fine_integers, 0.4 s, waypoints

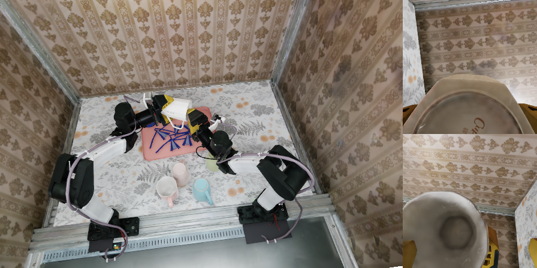R 341 -42 251, 84 53 14, 16 0 -99, 93. L 378 24 284, 38 -92 3, -8 0 100, 77. Camera -192 -49 961, 54 -4 -84, -10 -100 -2
34107,-4212,25084,-13369,6669,-8955,9300,37797,2432,28404,15314,2491,3652,7727

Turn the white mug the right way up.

34160,-2818,27165,-13100,5926,-8508,9300,36333,1220,27801,15530,1878,3087,3532
